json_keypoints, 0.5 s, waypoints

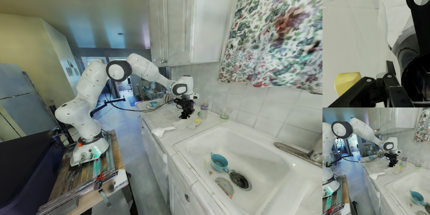R 718 -204 261, 12 1 -99, 6 100 1, 26. Camera 154 -693 656, 47 79 -39, 84 -54 -6
{"arm": {"points": [704.1, -205.3, 380.2, 716.8, -227.3, 260.7, 719.4, -181.5, 261.3]}}

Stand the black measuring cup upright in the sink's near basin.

{"arm": {"points": [705.0, -205.3, 381.4, 720.0, -216.1, 262.4, 721.2, -196.1, 262.5]}}
